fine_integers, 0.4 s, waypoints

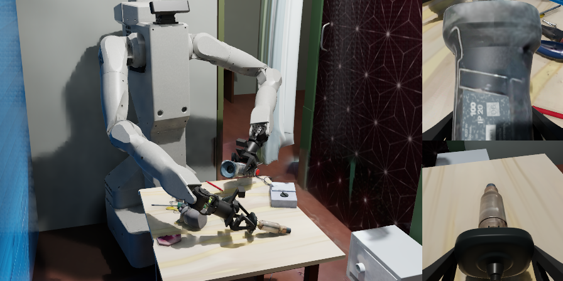R 767 19 62, 33 82 -48, 92 -38 -1, 72. L 443 170 104, 34 -75 -57, -91 -42 1, 64. Camera 1925 -765 881, -83 45 -34, 48 88 0
76734,1860,6178,-19111,-12651,-11276,7171,44333,16960,10354,20317,-12952,10540,6359

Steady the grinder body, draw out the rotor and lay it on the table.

75910,1591,3609,-19374,-12936,-10913,3105,44334,16960,10355,20329,-12948,10523,2276
